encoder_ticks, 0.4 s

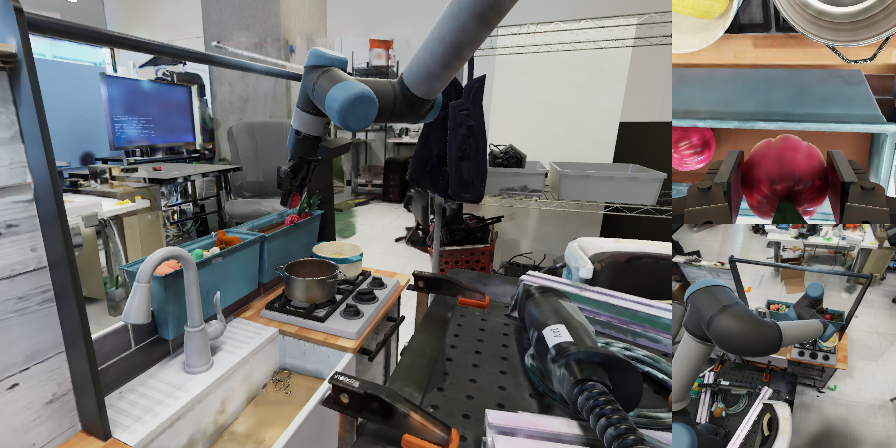R joints -216 -43 80 -148 -82 -215, 747 -343 349, 37 -11 -92, 1 99 -11, 38. Camera 274 355 502, 45 -86 -25, -89 -46 0
-413,1553,2961,360,1110,-403,38

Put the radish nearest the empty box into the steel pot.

-413,1599,2991,374,1094,-364,0
